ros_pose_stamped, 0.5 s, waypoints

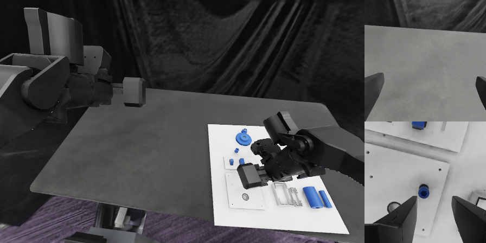R 240 -187 72, 9 3 -100, 28 -96 0, 32. L 352 241 290, 79 -2 -62, -1 -100 2, 86. Camera 43 40 553, 64 7 -77, 10 -99 0
right_pose: {position: {x: 0.2401, y: -0.1871, z: 0.0720}, orientation: {x: -0.989, y: -0.140, z: -0.047, w: 0.009}}
right_gripper: {position: 0.0316}
left_pose: {position: {x: 0.3520, y: 0.2407, z: 0.2902}, orientation: {x: 0.900, y: -0.001, z: 0.436, w: 0.013}}
left_gripper: {position: 0.0860}

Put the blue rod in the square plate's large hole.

right_pose: {position: {x: 0.2473, y: -0.1944, z: 0.0794}, orientation: {x: -0.991, y: -0.129, z: -0.045, w: 0.008}}
right_gripper: {position: 0.0306}
left_pose: {position: {x: 0.3520, y: 0.2407, z: 0.2902}, orientation: {x: 0.899, y: -0.001, z: 0.437, w: 0.013}}
